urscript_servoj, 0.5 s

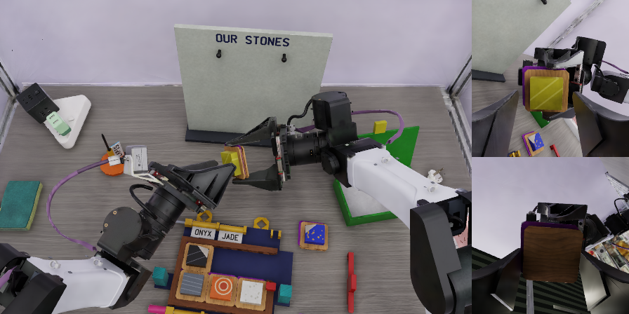R joints 16 118 83 -1 -69 98, 396 -6 214, 1 98 -21, -68 -15 -72, 62. L joints -32 102 36 80 2 -48, 380 29 222, 81 -55 23, -52 -46 72, 61. Camera -11 2 861, 54 -1 -84, -1 -100 1
servoj([0.2875, 2.0673, 1.4515, -0.0240, -1.1976, 1.7075]) # right
rq_move(72) # right
servoj([-0.5613, 1.7869, 0.6196, 1.3978, 0.0348, -0.8336]) # left
rq_move(75) # left

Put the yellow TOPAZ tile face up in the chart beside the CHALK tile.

servoj([0.2875, 2.0673, 1.4515, -0.0229, -1.1976, 1.7075]) # right
rq_move(190) # right
servoj([-0.5469, 1.7978, 0.6651, 1.3358, 0.1177, -0.8377]) # left
rq_move(74) # left
